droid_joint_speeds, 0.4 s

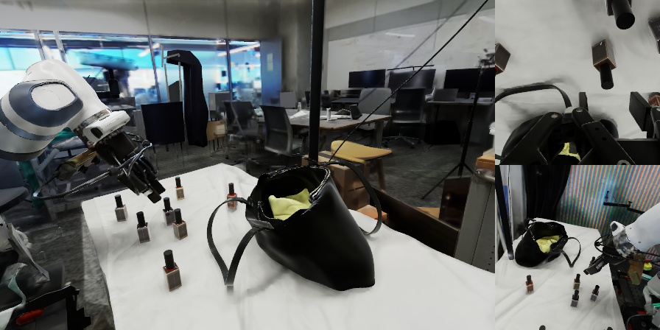R joints -31 -26 58 -161 -14 166 66, 432 125 135, 45 -25 -86, 45 89 -2, 47. Camera 322 -469 389, 50 80 -32, 84 -55 -5

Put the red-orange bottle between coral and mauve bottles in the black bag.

[-0.37, -0.01, 0.36, 0.04, -0.09, 0.12, 0.18, 0.46]
